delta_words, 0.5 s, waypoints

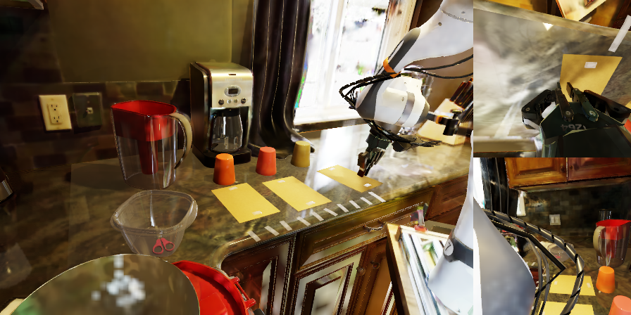R 473 401 887, -13 98 12, -81 -4 -59, 19. Camera 416, 1 37 93, 100 -4 0

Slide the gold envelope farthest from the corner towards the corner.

R left 50 down 4 near 41 tipnear 1 tipleft 1 close 1
